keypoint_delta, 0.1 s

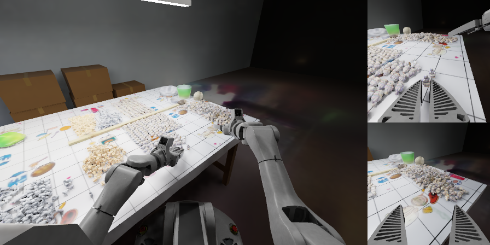R 244 465 746, -2 47 88, 100 2 1, 119. L -18 527 605, 41 45 79, 88 3 -47, 19. Base. Camera 558, 0 51 86, 100 0 0

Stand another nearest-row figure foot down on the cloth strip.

R500500500496500500505500500 L501503499497498503505499498 B500500500
